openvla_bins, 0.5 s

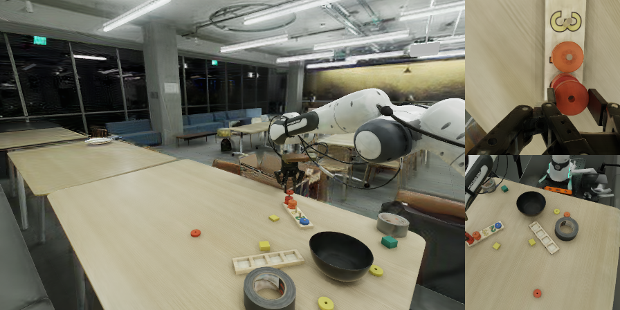R 261 162 1032, 3 99 11, -99 4 -12, 36. Camera 508, -1 -96 -26

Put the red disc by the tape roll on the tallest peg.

128 137 123 123 129 126 61
